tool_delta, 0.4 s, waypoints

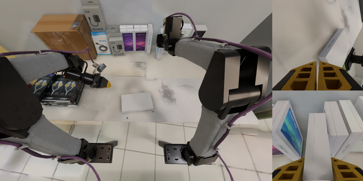R 162 371 531, 4 48 87, 100 0 -5, 27. L -158 434 242, 79 61 0, 59 -76 -29, 0. Camera 525, -1 90 43, 100 2 0

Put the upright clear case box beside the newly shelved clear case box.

R490501506501500499473 L500500500
